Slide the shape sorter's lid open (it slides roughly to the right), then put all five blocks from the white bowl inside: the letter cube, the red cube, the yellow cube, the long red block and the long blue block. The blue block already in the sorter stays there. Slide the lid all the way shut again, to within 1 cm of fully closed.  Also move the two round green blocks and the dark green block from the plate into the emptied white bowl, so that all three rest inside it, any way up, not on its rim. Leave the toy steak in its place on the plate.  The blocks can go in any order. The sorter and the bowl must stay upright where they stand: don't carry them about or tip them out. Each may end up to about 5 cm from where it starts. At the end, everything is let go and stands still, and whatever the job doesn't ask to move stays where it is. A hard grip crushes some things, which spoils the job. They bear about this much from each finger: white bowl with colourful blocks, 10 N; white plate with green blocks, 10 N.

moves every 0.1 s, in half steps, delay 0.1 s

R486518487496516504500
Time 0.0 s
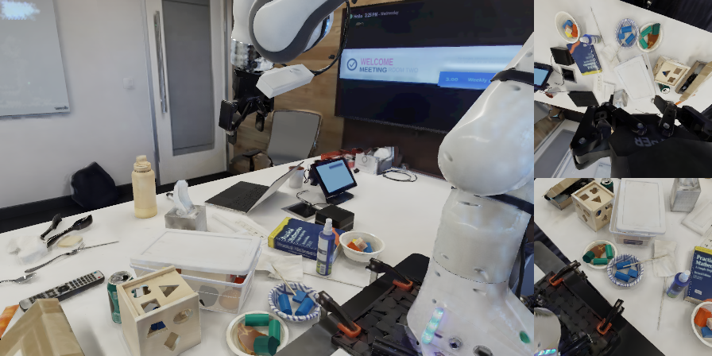C519 R489543435492595531437519425088e589445351

R475534475490530508500
R463550463486542511493
R454558458484548511493
R449560460484552511491
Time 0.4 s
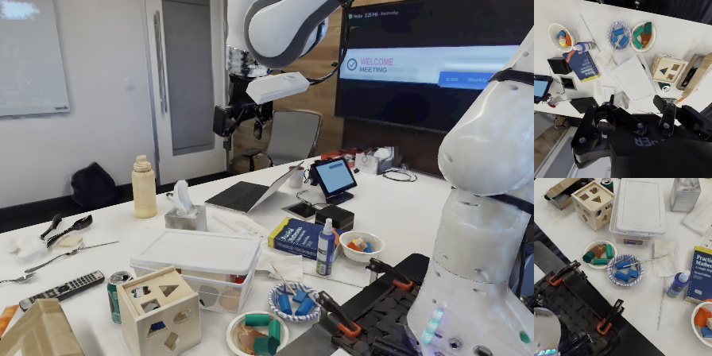C519 R487547431493596528426514434083e586445353

R447560462484554511500
R447560464484556511494
R449560466484556511500
R449560466484556511494
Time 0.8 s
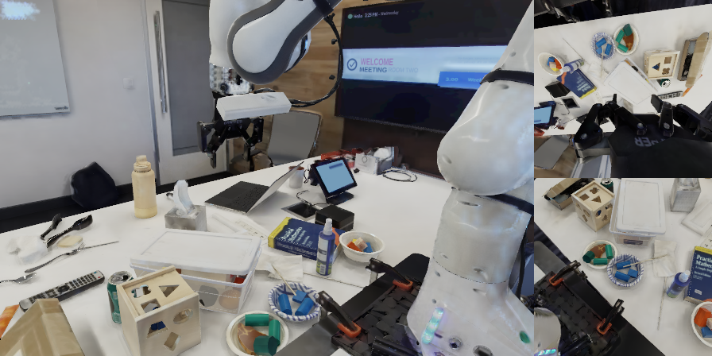C519 R481556424495597523411506455075e580444358

R449560466484556509500
R449560464484556509494
R447558462484556507500
R447558462486556507494
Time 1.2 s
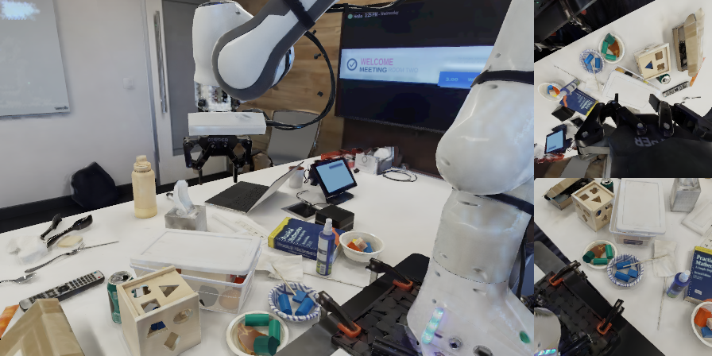C519 R475565418497599517402500480069e572445364

R447560464486556505500
R447560464486556505493
R447560466488556504500
R447562466488556502494
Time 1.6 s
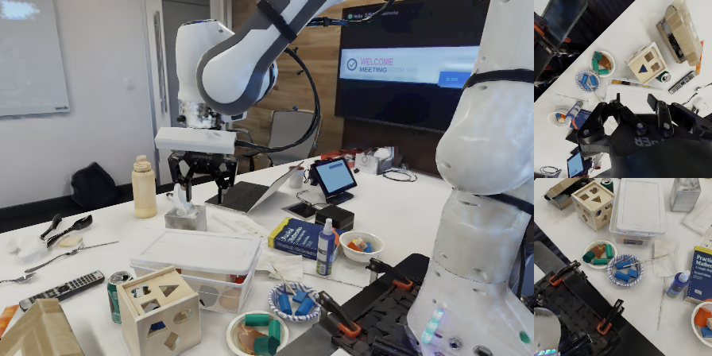C519 R468574411498600510400497509062e565447371

R447562464488556502500
R447562462488554500494
R447562462488554500500
R447562464492556500493
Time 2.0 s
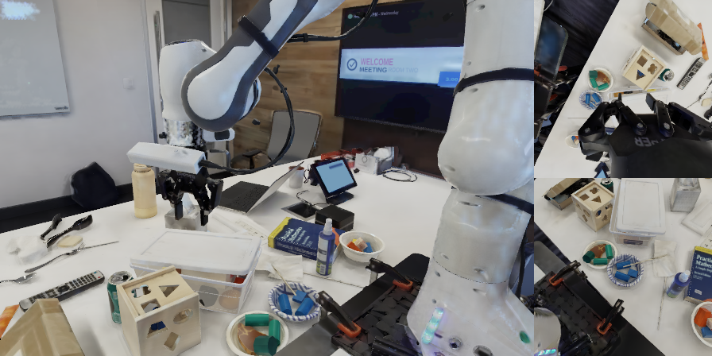C519 R462582405499600503407498536055e557450379

R449564468494556500500
R453566472498556500493
R455566474500556500500
R459568476502554500494
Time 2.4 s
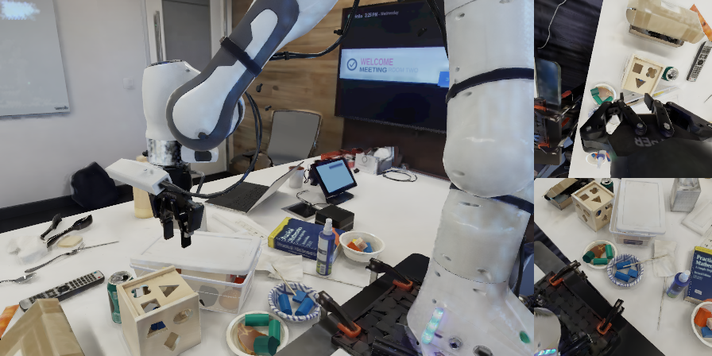C519 R456591399500600499421500561048e549455384

R459568476502550500500
R463570479502534500500
R467568485502520500500
R470562489502510500500
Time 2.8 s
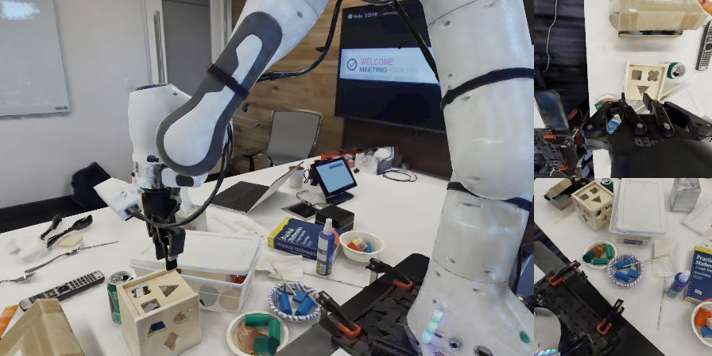C519 R451601394500600499436501577044e541460386

R478544497
R482538501
R484532503
R486530501
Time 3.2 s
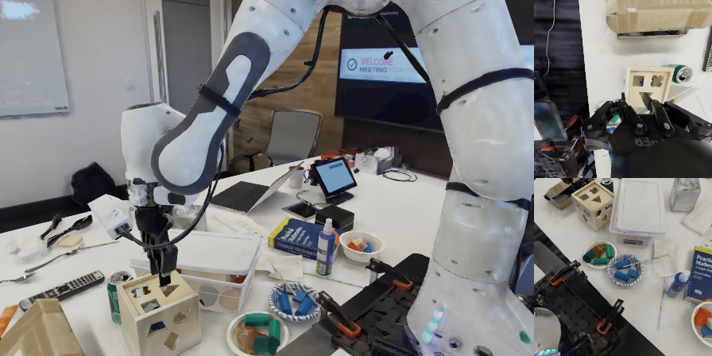C519 R448608392501600498438502578044e536465387

R488528502
R490526502
R490524502
R490522502
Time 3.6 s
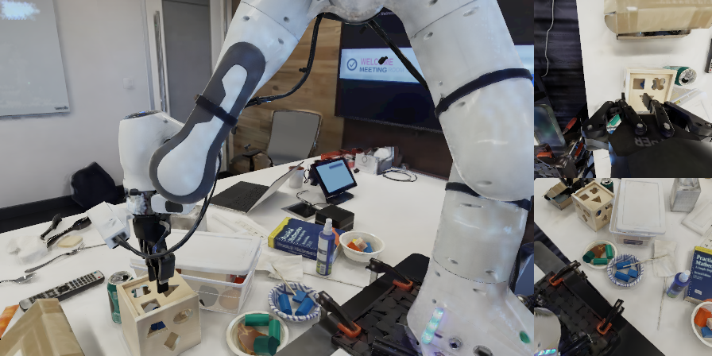C519 R447611391501600498438502578044e533467388

R492522502
R492518504
R494512506
R496508506
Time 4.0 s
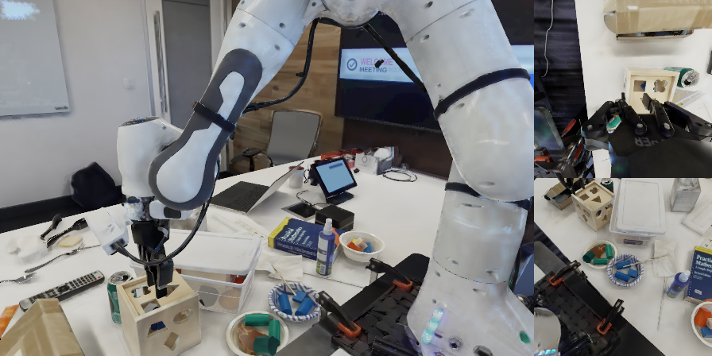C519 R447614390501600498438502578044e532469388

R496504506
R498504506
R498504506
R498504504
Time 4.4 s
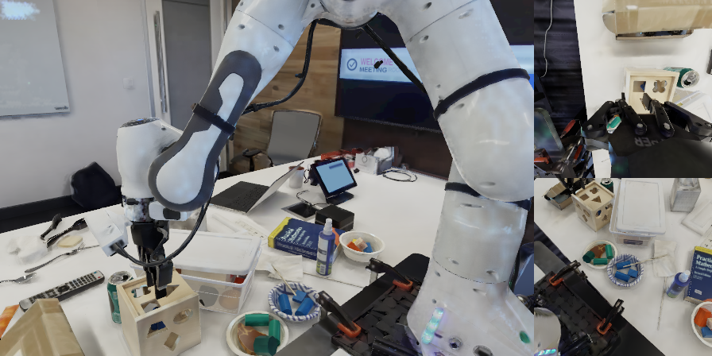C519 R446614391500600499438501579044e531469388

hold
hold
hold
hold
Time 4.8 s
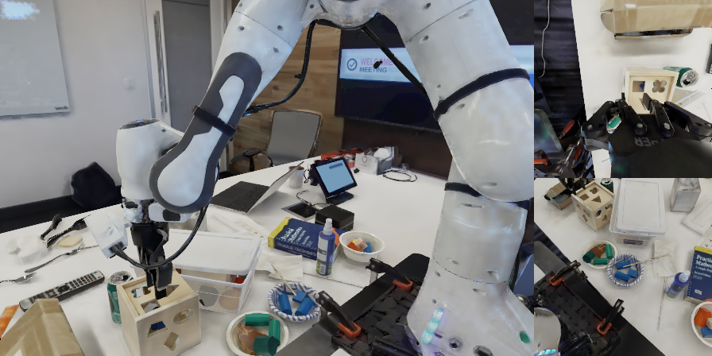C519 R446615391500600500439500579044e531469388

hold
R500504498
R500510496
R500516496
R498520494
R498520494
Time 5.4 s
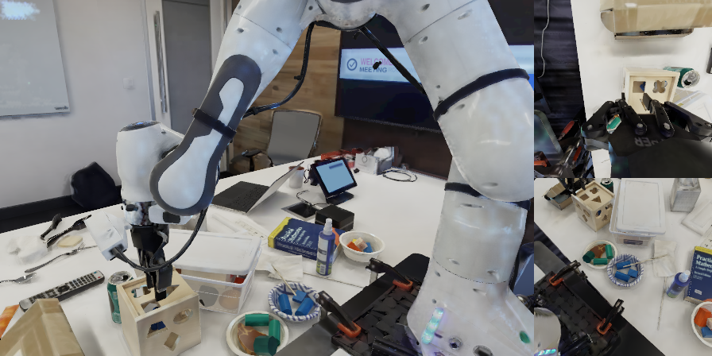C519 R446616391500600500439500579044e530470388

R496520494
R496520494
R496520496
R498520496
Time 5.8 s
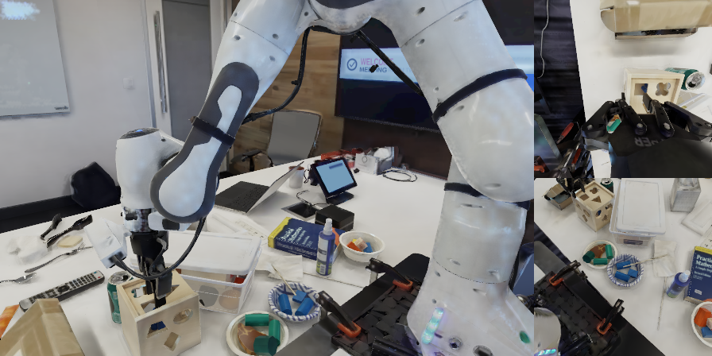C519 R446619390500600500438500579044e529472388

R498518496
R498518496
R498518498
R500520500e486510489
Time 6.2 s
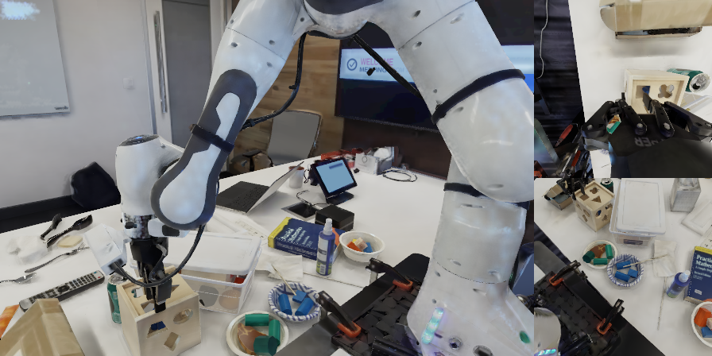C519 R446622389500600500438500579044e527474388

R500520500e486510489
R500520498
R500518494
R498518496
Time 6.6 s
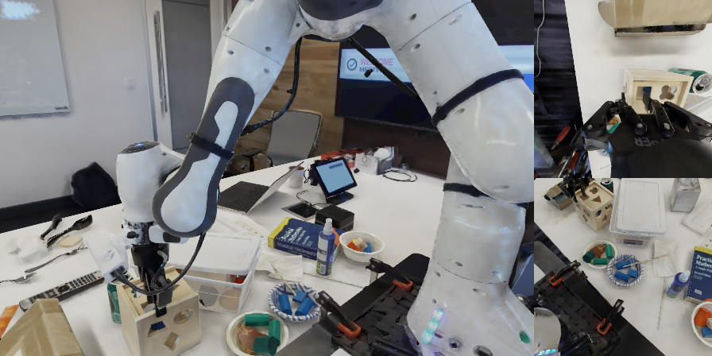C519 R446624390500600501438499579044e525475387

R500520496
R500520496
R500520496
R500514496
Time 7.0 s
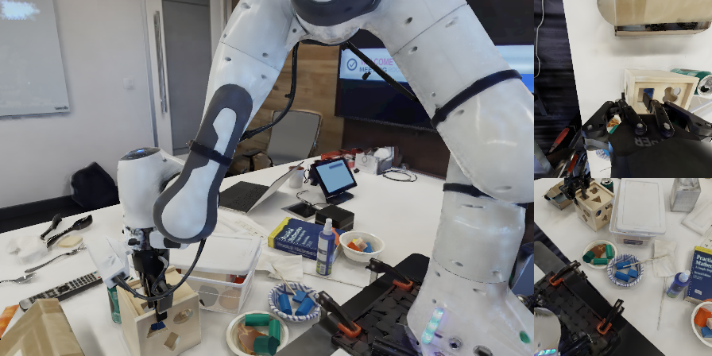C519 R446628390500600501438499578044e524477387

R498508496
R498502498
hold
hold
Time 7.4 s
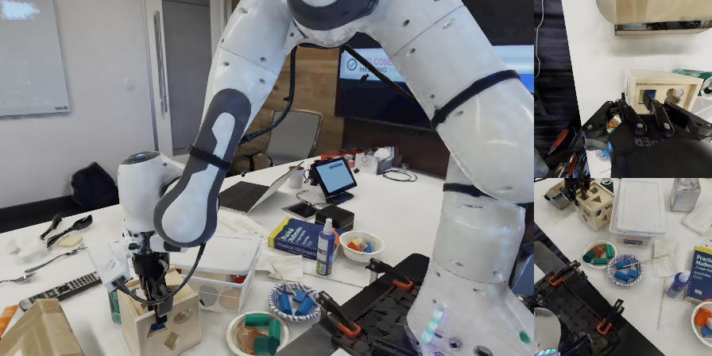C519 R446629389500600501438499579044e523478387

hold
hold
hold
hold
R502500498500498500460
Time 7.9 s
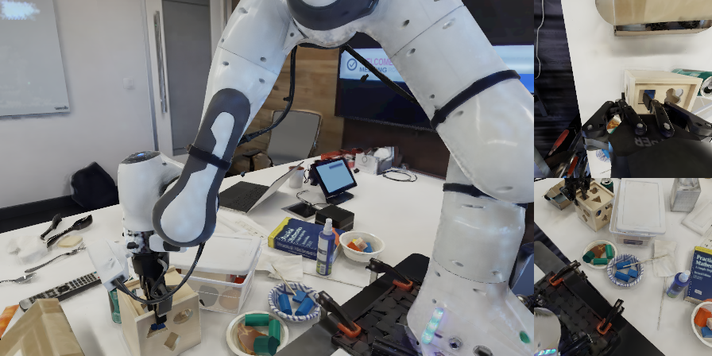C519 R446629389500600500439500579044e523478387

R502500498500498500460
R502500498500498500460
R502500500500498500469
R502500502500498500476
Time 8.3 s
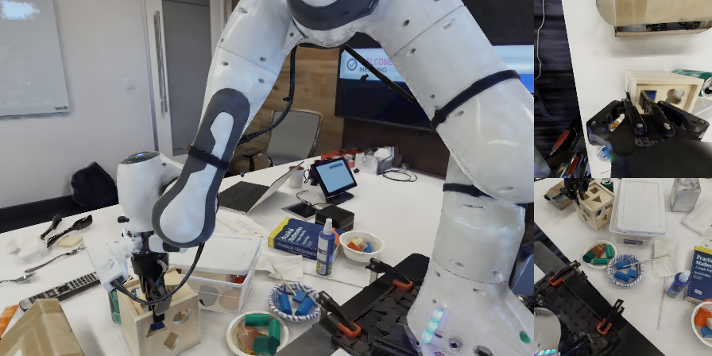C519 R446629389500600500439500579024e523478387

R502500502500498500476
R502500502500498500476
hold
hold
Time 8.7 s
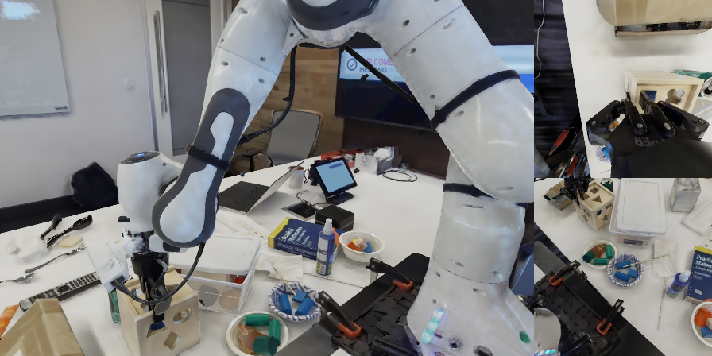C519 R446629389500600500438500579024e523478386

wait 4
R500500498500504500490
R498500494500506500490
R493500486500514500490
R489500480500522500490
R483500469500532500490
R477500463500538500490e482504451
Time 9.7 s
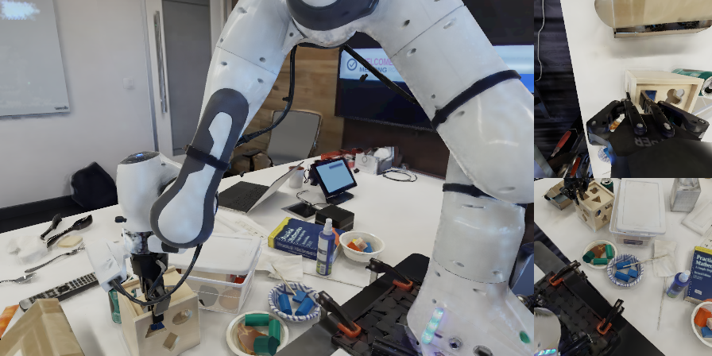C519 R445629388500600500442500581024e522478385

R471500461500540500490e478506441
R470500459502540500490
R471500461502538500490
R471500467502536500490
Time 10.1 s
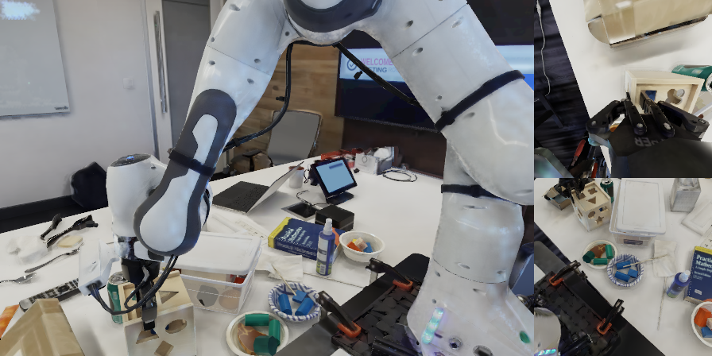C519 R443629384500600499455500589024e520478379

R477500477500530498490e486508453
R479500485500524498490e488508454
R484500489500516498490
R490500490500508498490
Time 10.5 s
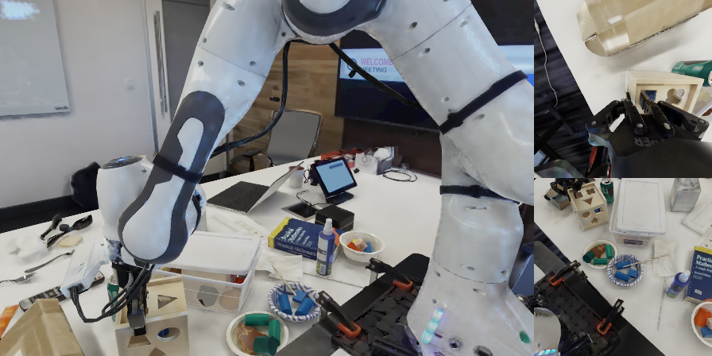C519 R440629380499600500469500595024e519479373

R494500492
R494500496
R494500496500502498520
R494500496500502498520
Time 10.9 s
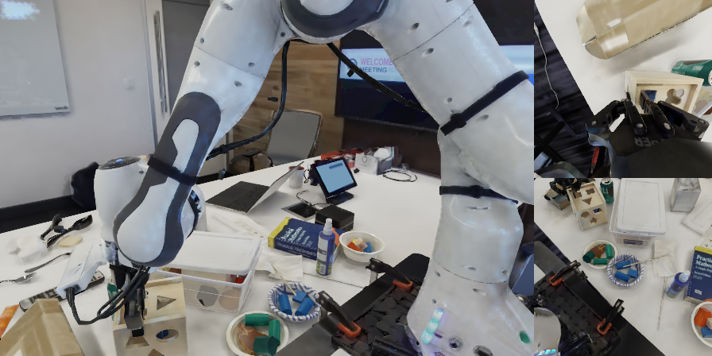C519 R440629380499600500471499596024e518479371

R496500496500502498520
R500500496500502498512
R502502496
R504502498
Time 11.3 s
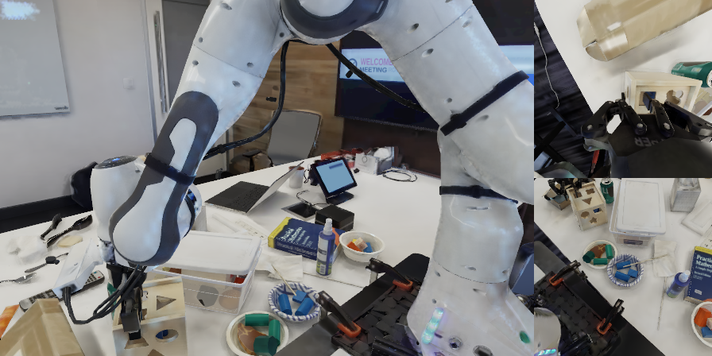C519 R439629379499600500471500596044e518479370

hold
hold
hold
hold
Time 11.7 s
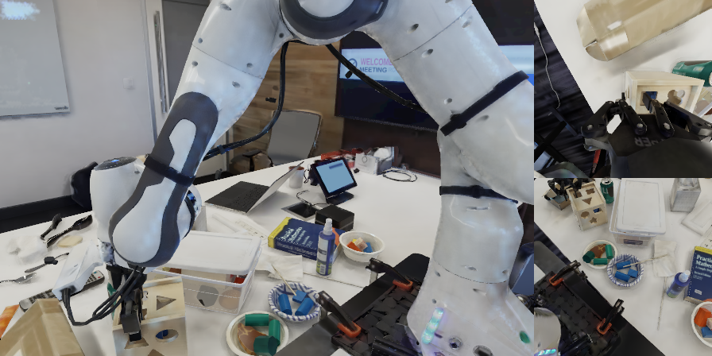C519 R439629379500600500472500596044e518479370

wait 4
R506494498500500498500
R512488494500500496500
R512466494
R512444496e527460467
R508416498e541444462
R506396494500498504500
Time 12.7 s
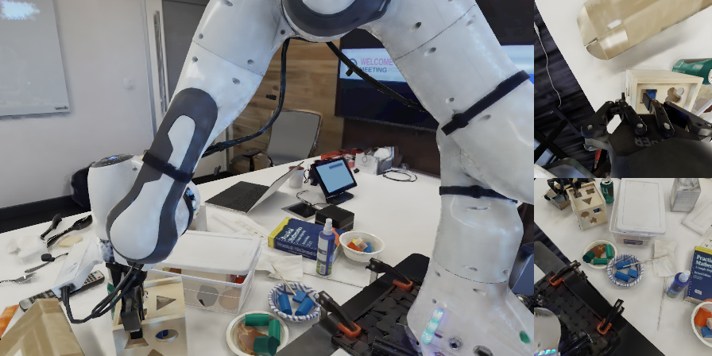C519 R439627379502600500473500596044e519478369

R502418510504496504488
R505448526508494504488
R507478540510494504490
R511496532508494502500e503496474
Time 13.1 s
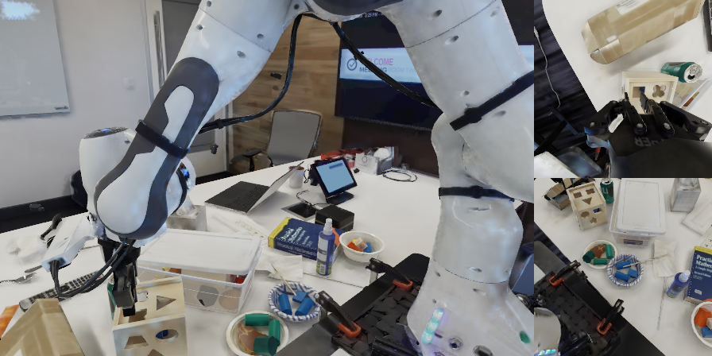C519 R437616381499600503473497596031e523473364

R507502528508492502486e499502472
R499504522508492504487
R495506518506494504489
R493508520506494504500
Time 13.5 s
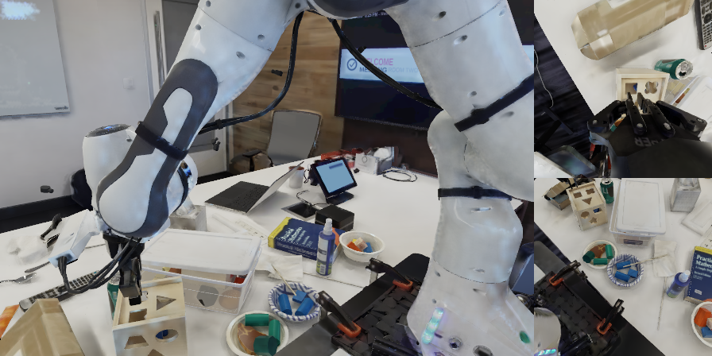C519 R437615386500600508472492596018e523472362

R489508522504494506500
R487508524506494506500e491512480
R485508523506494506500e489514476
R483508515506494506500
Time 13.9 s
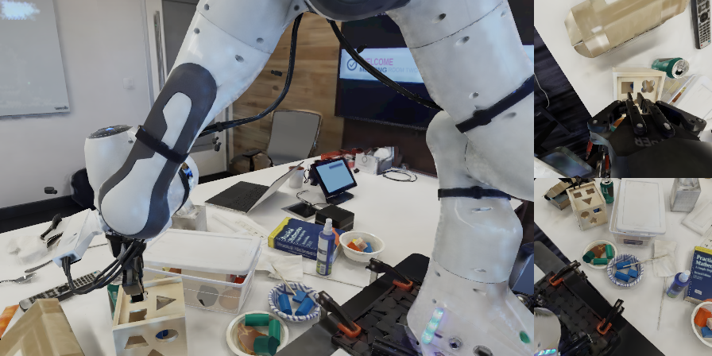C519 R438616389499599510472490595018e522473360

R484508507504494506500
R486506503502494506500
R488506506500494506500
R488504506500496504500
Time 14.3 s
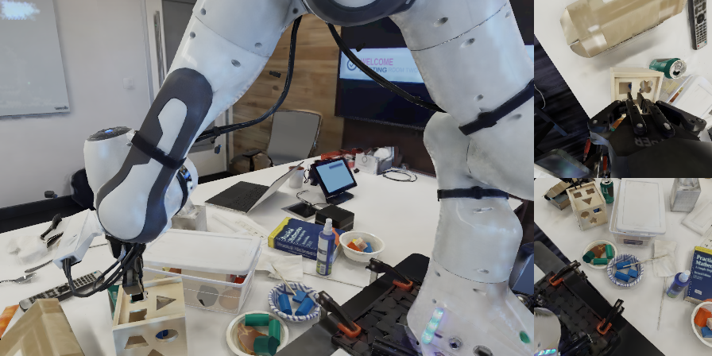C519 R437616390499599512471488595018e522474358

R490504506500496504500
R492504504
R494504502
R496502500
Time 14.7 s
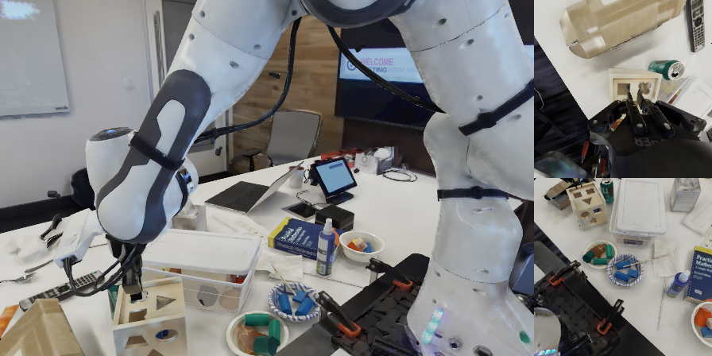C519 R436616390497599512470488595018e521474358

hold
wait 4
R502506500
R500512500
R500518500
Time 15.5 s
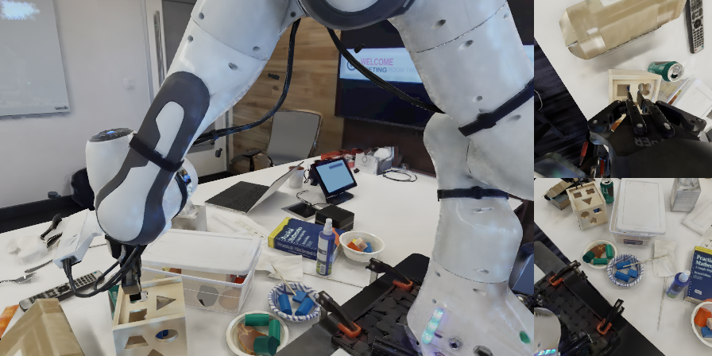C519 R435617390497599512470487594018e521475358

R498516500
R498518500
R496518498e490516490
R496520498e488516488
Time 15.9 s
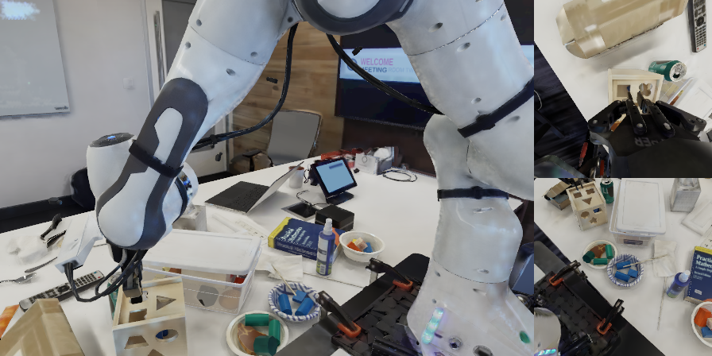C519 R436619391497599512470487594018e520476357

R496516498
R496518500
R496518502
R498514504
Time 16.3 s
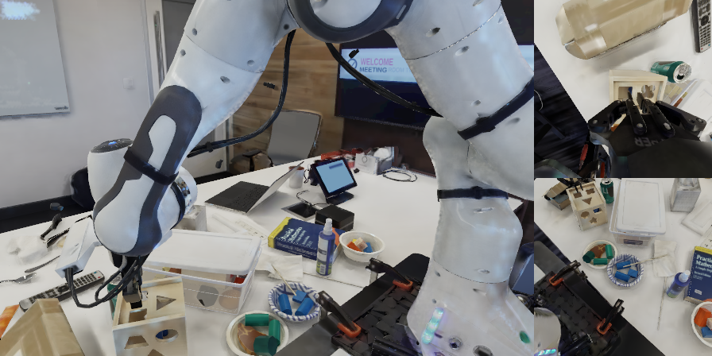C519 R436621390497599511470488595018e519478356

R498516504
R498516502
R498518502
R498520500
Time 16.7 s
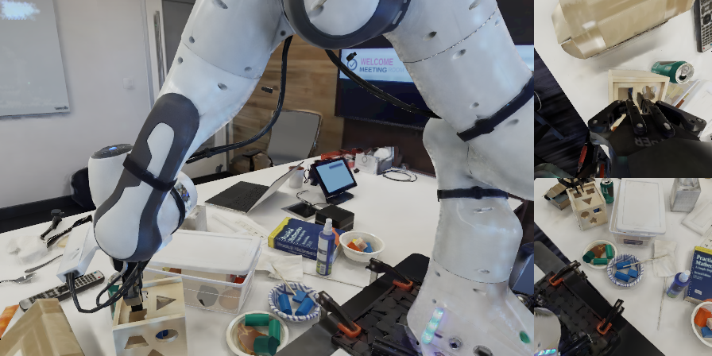C519 R436624391497599512470488595018e518480356

R498520500e490516490
R496522498e490518492
R496522498
R496520500
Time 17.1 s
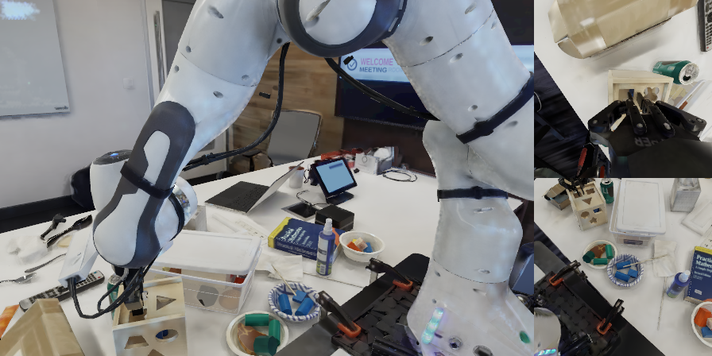C519 R436626391497599511470488595018e517481356

R500526500
R502532500
R500500500
hold
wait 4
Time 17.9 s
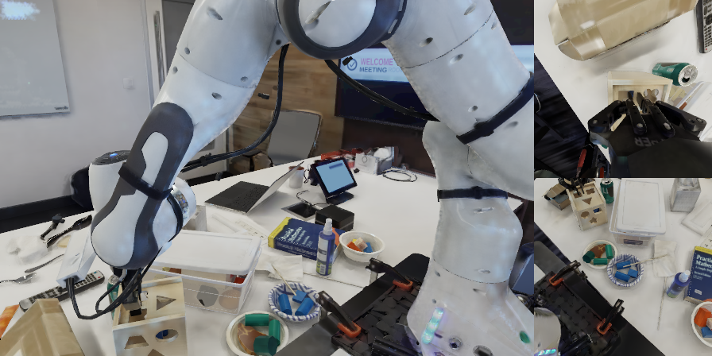C519 R435626391496599512470488595018e516482355

hold
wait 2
R526502507
R548502514498502500500
R571502521
